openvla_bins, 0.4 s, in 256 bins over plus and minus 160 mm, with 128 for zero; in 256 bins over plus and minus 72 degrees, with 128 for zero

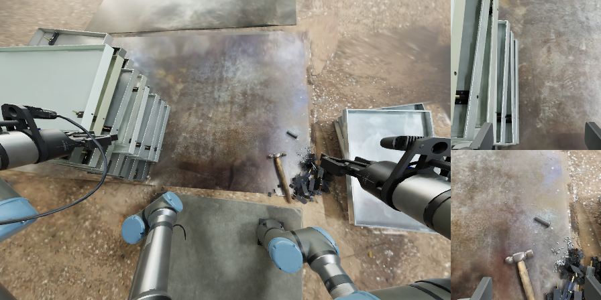R 333 24 372, 12 -28 95, 99 9 -10, 88. L -423 -52 445, 13 -28 95, 99 13 -9, 87. Camera 836, -6 -21 -98

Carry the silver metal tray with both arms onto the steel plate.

162 131 134 128 128 128 255 159 133 137 126 130 128 240
